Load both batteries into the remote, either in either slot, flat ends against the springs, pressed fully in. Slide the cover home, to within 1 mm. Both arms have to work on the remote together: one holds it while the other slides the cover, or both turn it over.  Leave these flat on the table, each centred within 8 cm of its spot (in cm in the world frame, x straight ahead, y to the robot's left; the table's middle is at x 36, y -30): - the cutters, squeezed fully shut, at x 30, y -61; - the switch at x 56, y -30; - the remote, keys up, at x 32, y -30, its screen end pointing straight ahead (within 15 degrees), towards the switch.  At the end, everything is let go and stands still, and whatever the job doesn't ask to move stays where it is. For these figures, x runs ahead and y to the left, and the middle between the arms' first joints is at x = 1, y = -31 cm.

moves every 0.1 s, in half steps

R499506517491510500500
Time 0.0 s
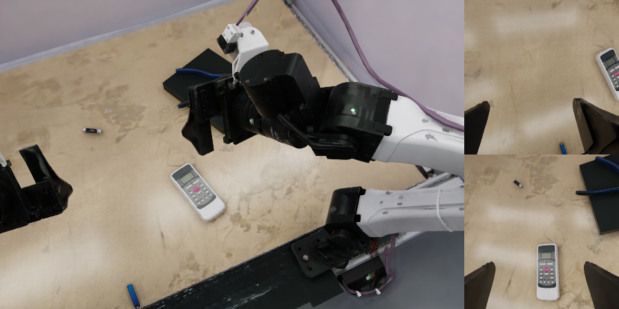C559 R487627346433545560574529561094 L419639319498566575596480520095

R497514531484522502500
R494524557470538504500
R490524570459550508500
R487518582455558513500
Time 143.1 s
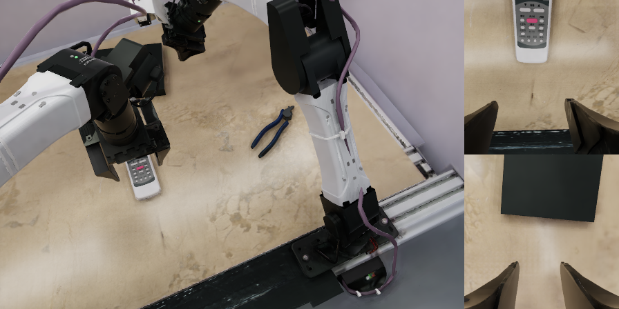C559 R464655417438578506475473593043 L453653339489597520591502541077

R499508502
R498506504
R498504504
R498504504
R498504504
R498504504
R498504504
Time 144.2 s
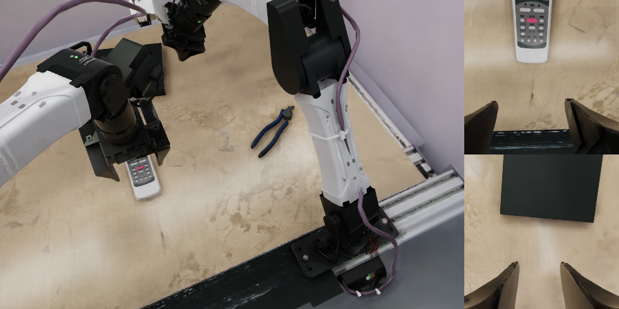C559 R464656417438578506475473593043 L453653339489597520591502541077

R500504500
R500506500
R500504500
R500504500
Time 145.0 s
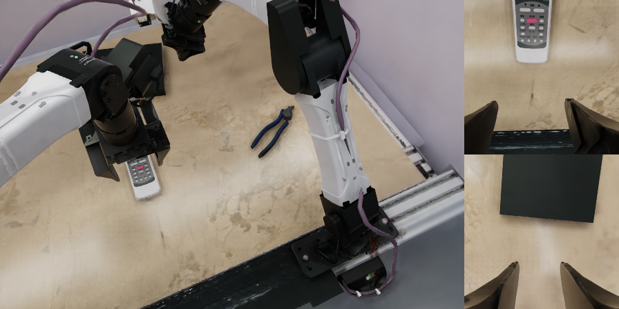C559 R464656417438578506475473593043 L453653339489597520591502541077

R500504500
R500504500
R500504500
R500504500
done
